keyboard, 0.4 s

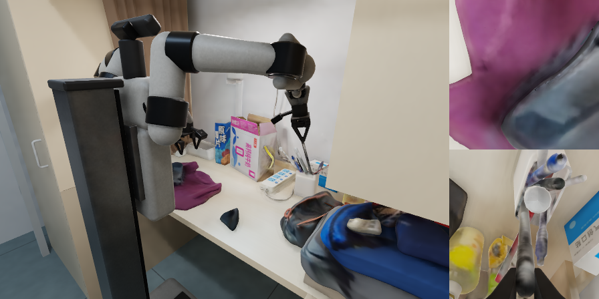R 303 272 872, 19 98 -7, 33 0 95, 10. L -167 376 1030, 1 100 2, -65 3 -76, 89. Camera 526, 0 34 94, 100 0 0

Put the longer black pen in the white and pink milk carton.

R> a28 r85 w6 i4 e1 x5
